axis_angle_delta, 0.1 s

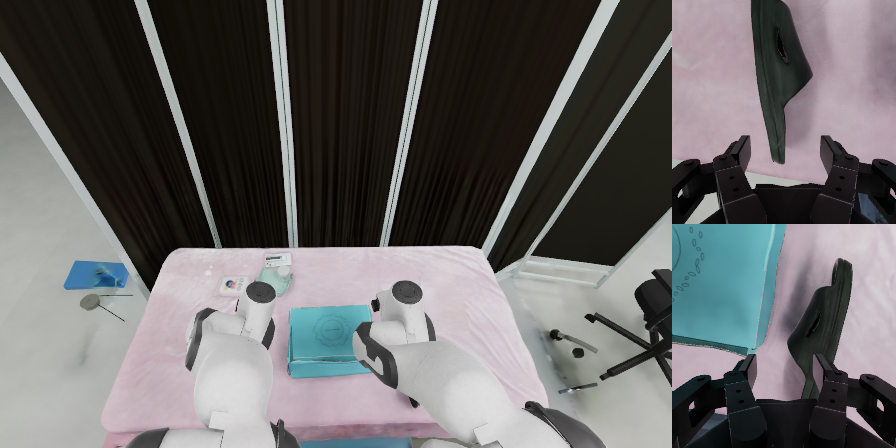R 375 -139 176, 11 -3 -99, 27 -96 6, 50. L 342 302 171, -1 30 -95, 2 -95 -30, 60. Camera -106 48 1165, 70 -2 -71, 0 -100 2

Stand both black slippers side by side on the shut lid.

right position: -2.4 -1.7 0.0; rotation: -0.88 0.00 -0.47 10.6; gripper: 5.5
left position: -0.6 0.6 -0.2; rotation: 0.99 -0.15 0.00 2.6; gripper: 6.0
